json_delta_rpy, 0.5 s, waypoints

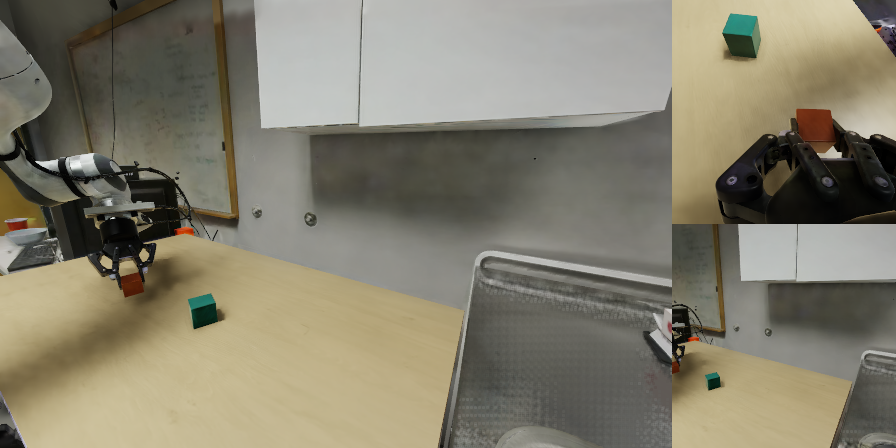R 451 131 62, -19 -64 -74, -96 29 0, 40. Camera 197 -596 365, 84 48 -24, 50 -87 2

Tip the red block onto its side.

{"arm": {"position": {"x": 0.9, "y": -0.2, "z": 1.1}, "rotation": {"roll": 0.0, "pitch": -0.2, "yaw": -0.2}, "grip": 0.00}}
